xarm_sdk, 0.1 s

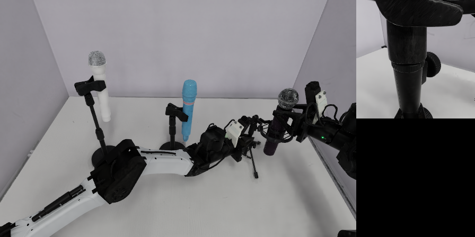R 327 -288 275, 75 65 -5, -66 75 0, 41. L 390 -247 100, 50 -86 -8, -86 -50 1, 14. Camera -182 8 680, 76 0 -65, 0 -100 1
right.set_servo_cartesian([326.9, -288.4, 274.9, -176.0, 86.9, -135.0])
right.set_gripper_position(363)
left.set_servo_cartesian([389.6, -246.8, 100.1, 171.3, -85.4, -51.1])
left.set_gripper_position(121)

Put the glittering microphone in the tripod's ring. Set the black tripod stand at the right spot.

right.set_servo_cartesian([329.2, -293.2, 248.0, -203.9, 84.0, -163.9])
right.set_gripper_position(0)
left.set_servo_cartesian([388.6, -247.5, 99.3, 168.1, -85.2, -48.1])
left.set_gripper_position(0)
